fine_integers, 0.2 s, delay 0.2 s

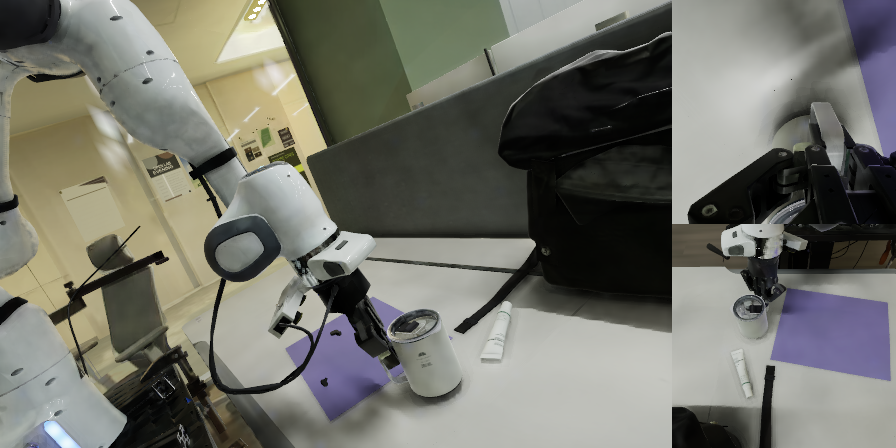R 432 -232 73, 15 -10 -98, 57 82 1, 15. Camera 179 -702 403, 47 86 -19, 77 -51 -39
43198,-23229,7329,8905,28321,-711,1464

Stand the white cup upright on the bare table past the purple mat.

43556,-17855,11640,6187,29067,-509,1
